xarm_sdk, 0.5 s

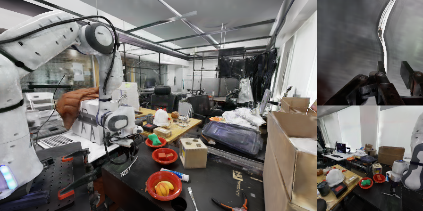R 443 129 67, 1 0 -100, -53 85 0, 28. Camera 179 -564 558, 56 80 -20, 82 -57 0
arm.set_servo_cartesian([443.0, 128.8, 66.8, -180.0, 0.4, -147.7])
arm.set_gripper_position(271)

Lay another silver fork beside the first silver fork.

arm.set_servo_cartesian([443.9, 127.7, 34.5, -180.3, -0.2, -146.3])
arm.set_gripper_position(272)
